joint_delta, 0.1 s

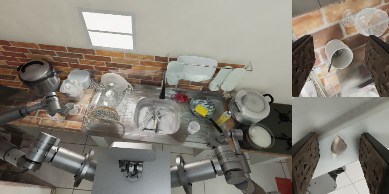R joints 76 -71 -79 -99 45 86 34, 250 -565 19, -1 -1 -100, -50 -87 1, 35. L joints 75 32 -71 -132 -62 100 140, 322 546 316, 13 32 -94, 32 88 34, 43. Camera -124 -40 1328, 51 1 -86, 6 -100 3

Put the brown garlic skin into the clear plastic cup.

R500500500500500500500494 L500500500500500500500501
